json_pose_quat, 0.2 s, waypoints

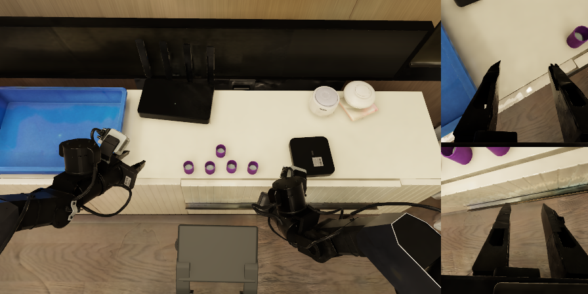R 410 -130 54, 61 17 -78, -13 -94 -31, 26. L 474 204 116, 68 -36 -64, -47 -88 0, 41. Camera 150 1 854, 44 0 -90, 3 -100 2
{"right": {"position": [0.410, -0.130, 0.054], "rotation": [0.127, -0.935, 0.114, -0.310], "gripper": 0.026}, "left": {"position": [0.474, 0.204, 0.116], "rotation": [0.103, 0.878, -0.220, 0.412], "gripper": 0.041}}

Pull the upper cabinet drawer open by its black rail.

{"right": {"position": [0.398, -0.127, 0.046], "rotation": [0.149, -0.920, 0.195, -0.307], "gripper": 0.024}, "left": {"position": [0.474, 0.203, 0.116], "gripper": 0.042}}
